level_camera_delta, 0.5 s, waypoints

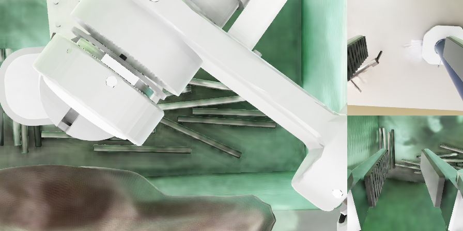R -117 724 15, -20 98 4, 98 19 8, 34. L -508 721 -68, -3 100 -8, 100 4 2, 74. Camera 870, -5 100 -2, 100 5 0

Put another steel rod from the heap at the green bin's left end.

R545414506498508487541 L500500500500500500500
